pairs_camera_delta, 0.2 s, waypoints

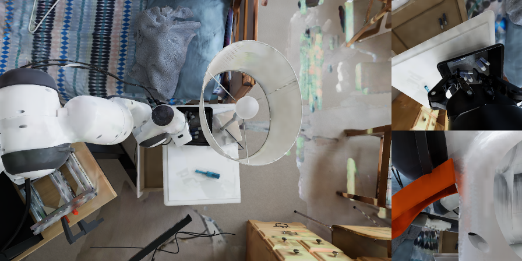R -42 -6 1111, 18 12 98, 34 -94 6, 44. Camera 1230, 0 -11 -99

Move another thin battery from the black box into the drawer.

position x=-55 y=+4 z=-44 rotation rx=-0.1 ry=-2.4 rz=-0.3 grip=-41
